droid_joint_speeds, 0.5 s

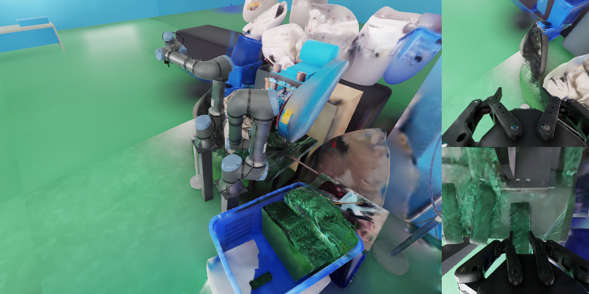R joints -33 -96 -156 -11 85 38, 286 -68 18, 13 4 -99, 32 -95 0, 38. L joints 25 -83 -93 -72 71 41, -20 796 478, 15 46 -88, 94 -35 -3, 87. Camera -424 -998 1151, 32 68 -66, 91 -42 0

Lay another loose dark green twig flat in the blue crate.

[0.04, 0.41, 0.01, -0.45, 0.00, 0.03, 1.00, 0.00, 0.00, 0.00, 0.00, 0.00, 0.00, 0.00]
